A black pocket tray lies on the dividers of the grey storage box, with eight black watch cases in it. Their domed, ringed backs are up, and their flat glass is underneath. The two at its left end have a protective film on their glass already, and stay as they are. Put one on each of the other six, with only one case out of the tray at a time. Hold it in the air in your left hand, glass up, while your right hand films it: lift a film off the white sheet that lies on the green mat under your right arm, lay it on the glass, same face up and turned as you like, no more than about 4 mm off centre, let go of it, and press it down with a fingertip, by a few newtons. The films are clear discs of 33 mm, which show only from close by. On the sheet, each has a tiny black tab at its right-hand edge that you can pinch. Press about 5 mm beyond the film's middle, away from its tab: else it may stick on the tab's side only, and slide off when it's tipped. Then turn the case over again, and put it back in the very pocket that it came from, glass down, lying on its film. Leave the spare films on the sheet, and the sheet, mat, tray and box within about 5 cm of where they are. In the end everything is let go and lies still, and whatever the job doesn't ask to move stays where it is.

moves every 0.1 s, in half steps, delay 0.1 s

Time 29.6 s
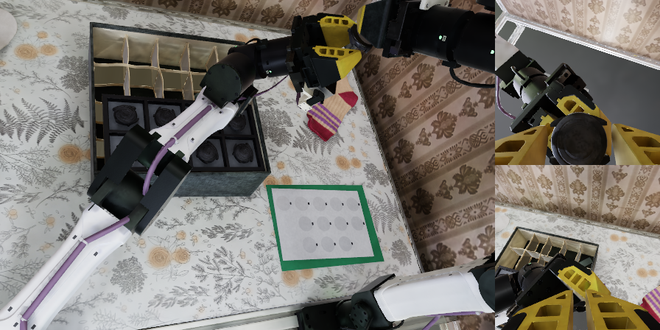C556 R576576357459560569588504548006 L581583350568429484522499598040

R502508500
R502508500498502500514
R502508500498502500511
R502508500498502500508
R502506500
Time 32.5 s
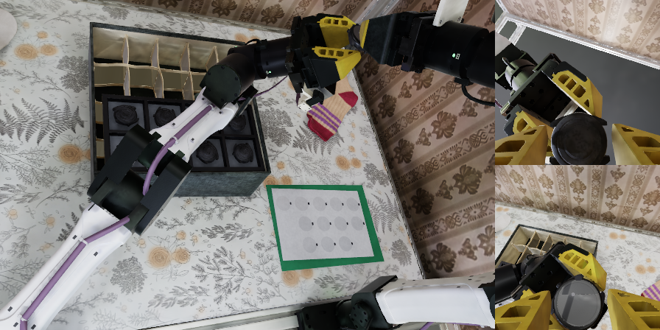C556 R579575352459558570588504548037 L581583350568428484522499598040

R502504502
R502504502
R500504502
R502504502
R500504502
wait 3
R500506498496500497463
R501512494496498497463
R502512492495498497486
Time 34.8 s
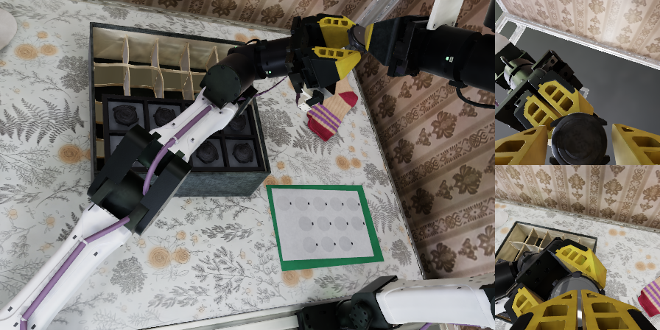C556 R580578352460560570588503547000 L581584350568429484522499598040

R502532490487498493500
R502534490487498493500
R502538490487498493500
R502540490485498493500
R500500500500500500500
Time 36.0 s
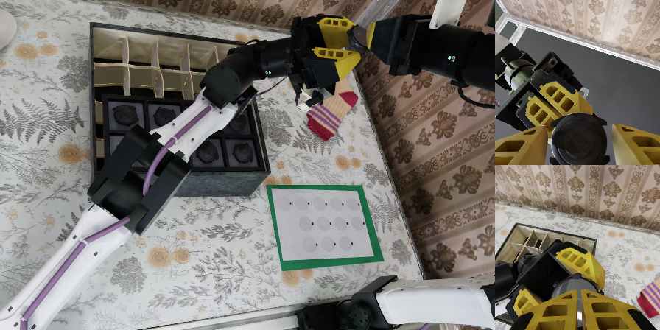C556 R580574352460558571588503547000 L580583350568428483522498598040

R536474471491510496540 L505492525478506506490
R559496459485520493540 L512500541465510511490
R575520452482528490529 L514496552454512515490
R584524445482530490506 L511482555446514516490
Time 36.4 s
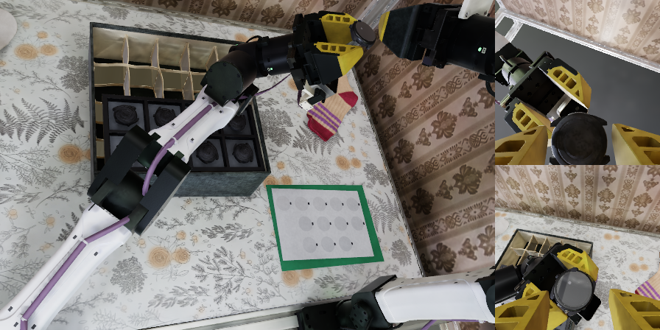C556 R583570350463559572590504543040 L581583352569429487524505597040

R590518438485532491500 L504466554444516515490
R592522437485534491500 L493442545447514512490
R584536445485534493500 L486432540449514508490
R578546455483534493500 L482438541447512508490
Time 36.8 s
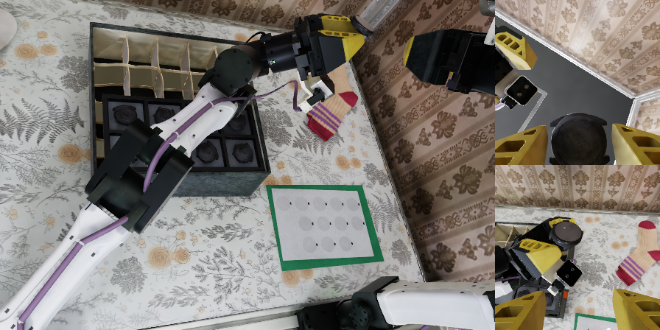C556 R595571342475563574596503529044 L585585360575434502529535589040

R573554462485536493500 L482452541445512507490
R566552466489536496500 L483468544441512509490
R563552470493536496500 L484474540442512507490
R562546474495536497500 L481474535442510505490
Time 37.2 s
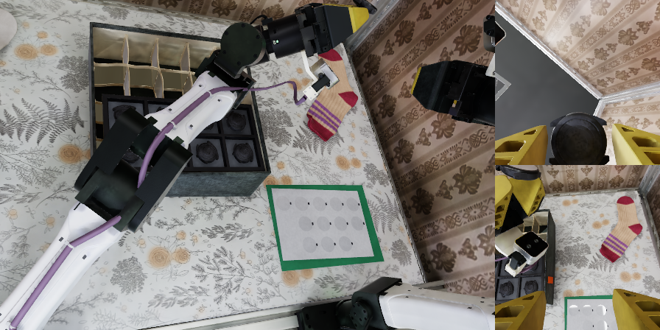C556 R605581337490569572599502511044 L584583368579441517530562572040

R559544481498538500500 L478474530444510503490
R554542486500538500500 L475472524445510501490
R551544490502538500500 L471472521445508501490
R548540493506538501500 L470478516445508501490
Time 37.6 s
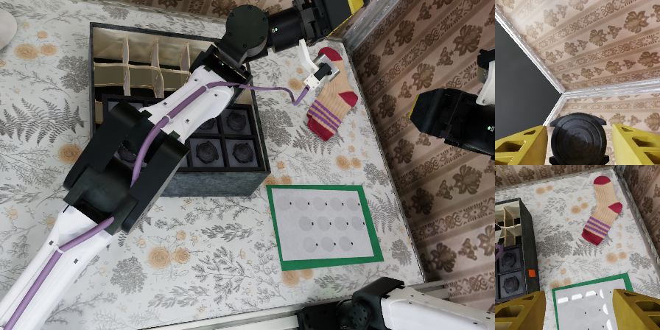C556 R613590333503572569600501495044 L583585374582452531530582549040

R548540495508538502500 L467480514445506499490
R548540495508538502500 L465484509445506497490
R545540497508538502500 L464490505445504497490
R545540497508538502500 L463492503445504497490
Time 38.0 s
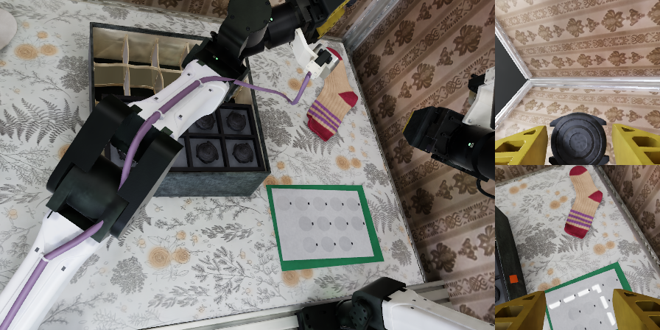C556 R618598332515572568598501478044 L580588377583464542529593523040

R543542498508538502500 L462494496446502495490
R544544496508540502500 L458494494446502493490
R543544498508540502500 L457496489446500493490
R544544496508538502500 L456498485448500494490
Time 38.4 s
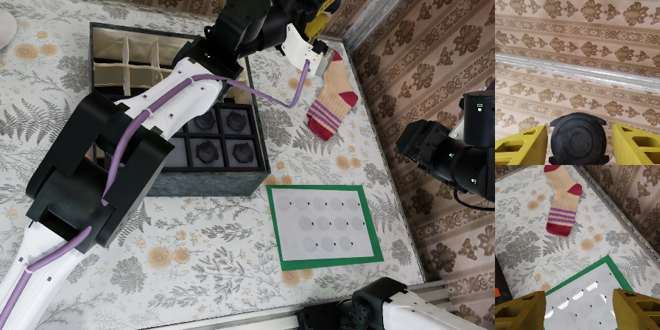C556 R623607331525572565592502462044 L576594379583479552528596495040

R544546496508538502500 L455502481449498492490
R544546496508538500500 L454504476449498492490
R541546498508538500500 L453508472449496492490
R541548498508538500500 L453508470449496492490
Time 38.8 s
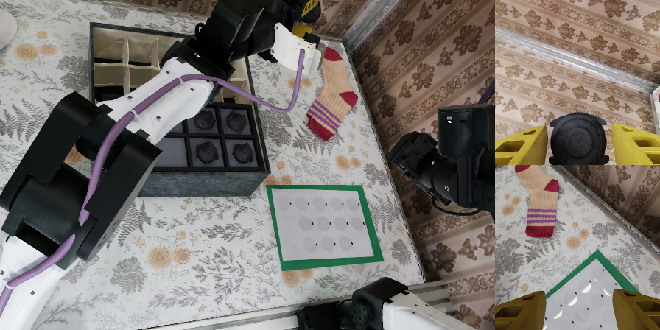C556 R628617330535572560585503447044 L571601378581495559528591469040

R541548498508538500500 L450510465449494490490
R542548496508538500500 L450512464449492490490
R542548496508538500500 L447518457449492490490
R540550496506538499500 L448518455449490488490
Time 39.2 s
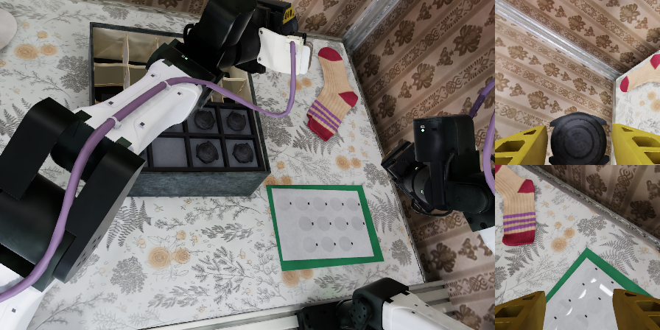C556 R633626330544571554574505433044 L564608374577512563531579447040

R540554496505538497500 L447522451449488488490
R540556496503538496500 L447522449449488488490
R540560496503538496500 L446524444451486488490
R540560496503538496500 L447524440451486488490
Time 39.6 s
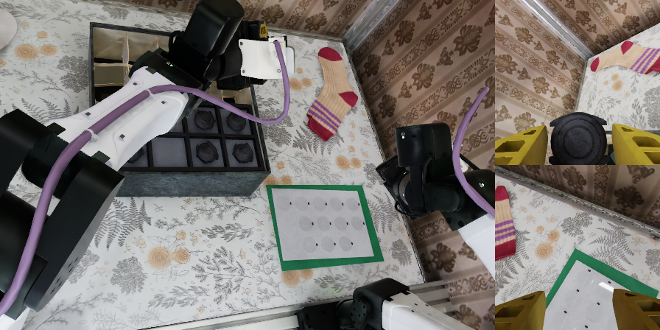C556 R638636330552572547561507421044 L557618368572529563537561430040

R538562493503536496500 L445528438453484489490
R538560493503536496500 L447528436453484489490
R530542494503526495500 L461512451467488489490
R530542494501526494500 L463512450467488489490
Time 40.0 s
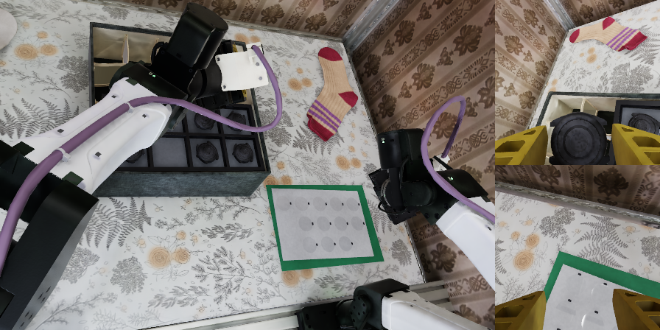C556 R642646329558572538547508412044 L548627360565545561545543421040

R532546494501526494500 L460514445467486489490
R530544492497524493500 L465510450471488490490
R531550488497524493500 L462512447471486490490
R531552490499526496500 L460516443469484490490
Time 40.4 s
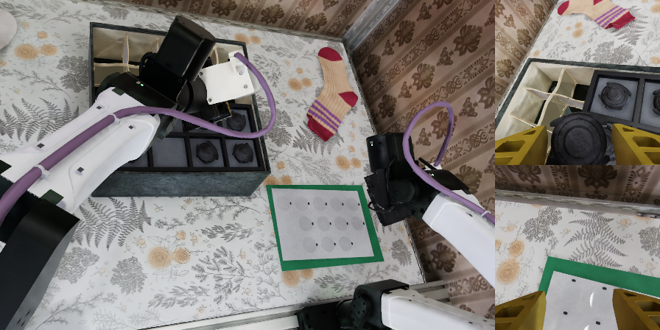C556 R644652330561572533539510408044 L544632354561554559550531419040

R529548487497524493500 L464514446471486490490
R529552487497522493500 L462516444471486492490
R527550489497520493500 L466516444473486491490
R527550487497520493500 L465520442473486493490
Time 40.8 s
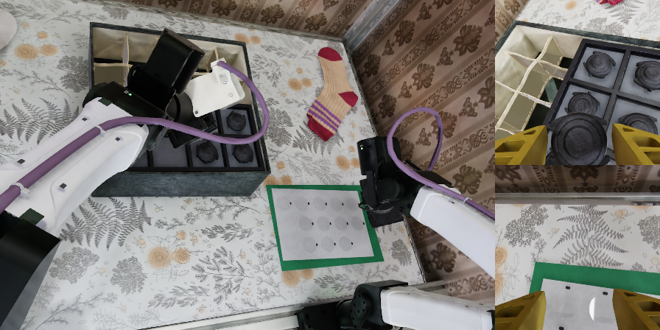C556 R647662330564572526528511404044 L537640346555564554558517420040

R521532488495514493500 L478506459482490490490
R516524489497510493500 L485506471485492491490
R517522487495510493500 L490508478487494491490
R518528481491508492500 L492512478487496493490
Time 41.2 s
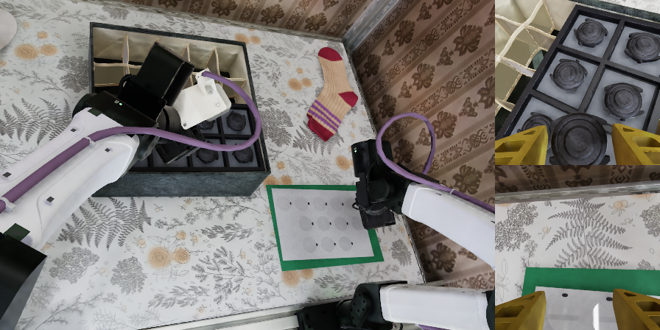C556 R648667330565572525522513403044 L534645341551570550562510422040

R518526479489508492500 L494510480489498492490
R516522481491506492500 L495508483491498492490
R516518481491506492500 L495510485491498492490
R516518479489506492500 L497508485491498492490
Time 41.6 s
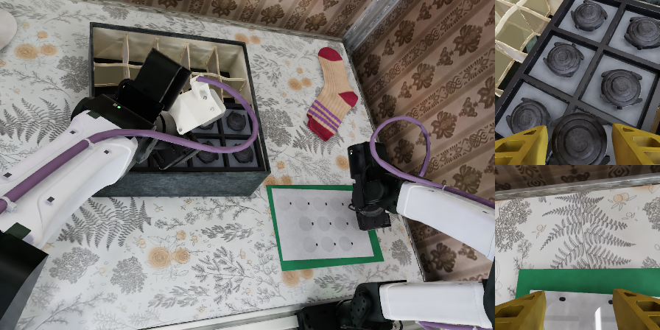C556 R649670330565572524520513403044 L532647340549573548564507423040

R516518479489506492500 L498508487493500493490
R517518477487504491500 L499512485491500494490
R515514476487504491500 L498512487493500493490
R515510476487504491500 L500508488493500493490
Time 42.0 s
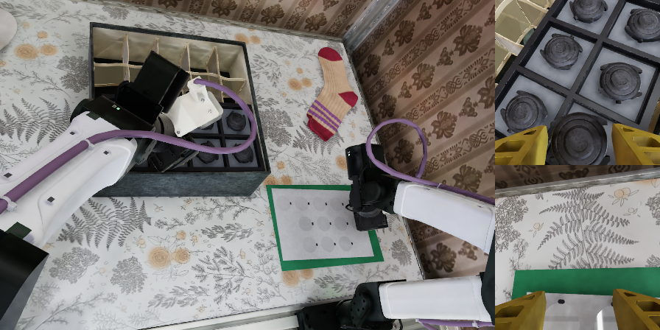C556 R649672331565572523519514403044 L532648339549574547565506424040

R515506476487504491500 L500506490495500493490
R515504476487502491500 L502502492496500491490
R515504476487502491500 L503500495498502491490
R515504476487502491500 L504500493498502491490
